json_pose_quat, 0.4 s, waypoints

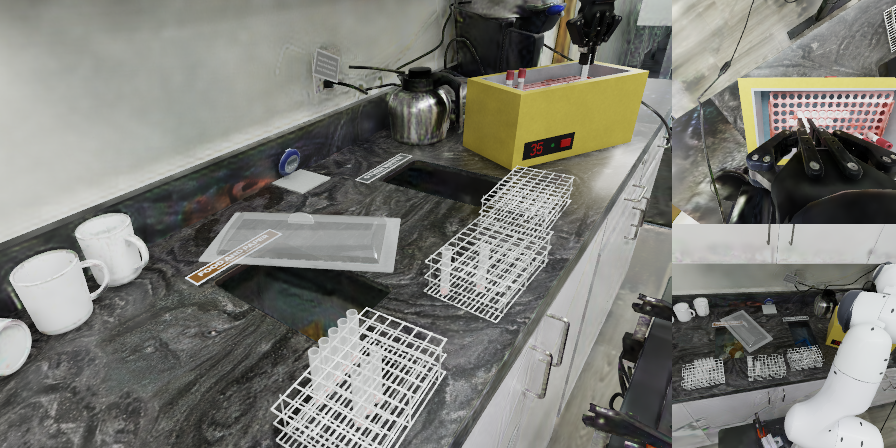R 518 -446 196, -2 1 -100, 37 93 0, 12. Camera 105 671 414, 66 -57 -49, -68 -73 -7
{"arm": {"position": [0.518, -0.446, 0.196], "rotation": [0.009, -0.190, -0.982, -0.004], "gripper": 0.012}}

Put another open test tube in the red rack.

{"arm": {"position": [0.518, -0.447, 0.180], "rotation": [0.003, -0.189, -0.982, 0.000], "gripper": 0.000}}
